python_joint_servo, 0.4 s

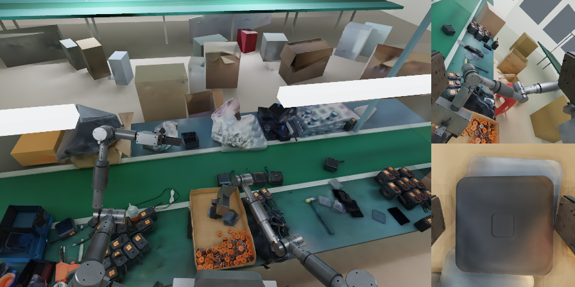R joints 155 -114 -74 -42 17 93 -60, 510 25 36, -9 33 -94, 99 -4 -12, 78. L joints 25 79 -107 -75 -96 90 -2, 561 205 558, 0 -99 -15, -77 -10 64, 78. Camera -120 46 1252, 70 -1 -71, 2 -100 3
right.servo_j([2.709, -1.984, -1.283, -0.741, 0.298, 1.632, -1.053])
right.gripper.move(0.078)
left.servo_j([0.428, 1.375, -1.876, -1.317, -1.679, 1.567, -0.037])
left.gripper.move(0.078)

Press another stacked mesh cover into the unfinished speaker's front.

right.servo_j([2.629, -2.011, -1.337, -0.865, 0.270, 1.602, -1.060])
right.gripper.move(0.068)
